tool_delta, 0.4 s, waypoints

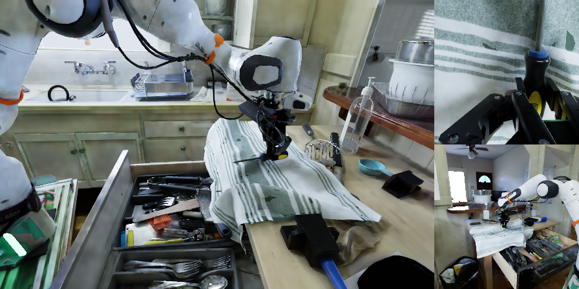R 195 340 607, 6 100 2, -33 0 94, 29. Camera 370, 2 45 89, 100 -4 0

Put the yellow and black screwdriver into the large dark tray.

R599487431501499501471
